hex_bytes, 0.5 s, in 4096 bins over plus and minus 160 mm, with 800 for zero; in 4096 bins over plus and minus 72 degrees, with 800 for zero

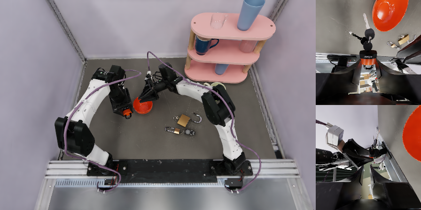R -112 760 465, -93 19 -32, 27 93 -25, 21. L -179 778 402, 16 99 4, 93 -17 32, 42. Camera 949, -3 87 49, 100 4 0

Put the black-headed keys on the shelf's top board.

80880B7FA7FD7FC801C877EE8438017F07F986BFFF
